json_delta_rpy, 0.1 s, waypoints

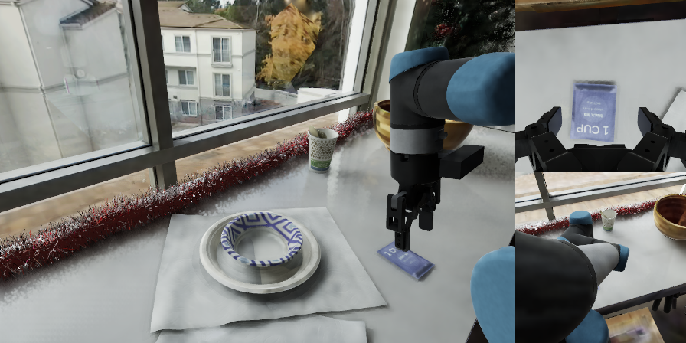R 256 -67 68, -24 0 -97, 8 100 -2, 79. Camera 157 420 390, 64 -63 -45, -69 -72 3

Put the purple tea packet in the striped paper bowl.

{"arm": {"position": {"x": -4.3, "y": -9.3, "z": -5.8}, "rotation": {"roll": 1.2, "pitch": 1.2, "yaw": -3.1}}}
